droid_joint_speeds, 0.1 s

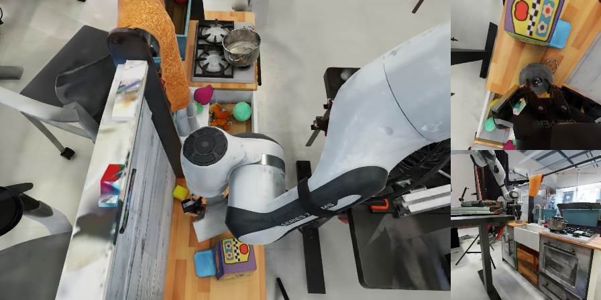R joints 27 63 -15 -86 22 146 65, 660 156 54, 0 0 -100, 90 43 0, 43. Camera 619 362 786, 2 -46 -89, -100 -6 1

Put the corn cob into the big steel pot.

[0.00, 0.00, 0.00, 0.00, 0.00, 0.00, 0.00, 0.53]
